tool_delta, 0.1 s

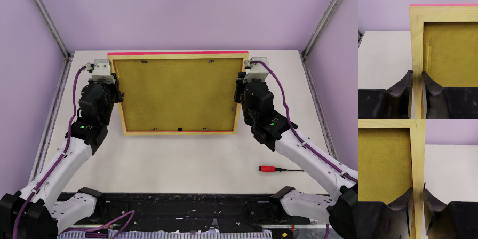R 198 689 539, 2 19 98, 100 -2 -1, 14. L -224 687 547, 2 13 99, 100 -2 -1, 14. Camera 968, -1 86 50, 100 1 0

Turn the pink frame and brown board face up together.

R547506458497535506486 L542494453503537501486
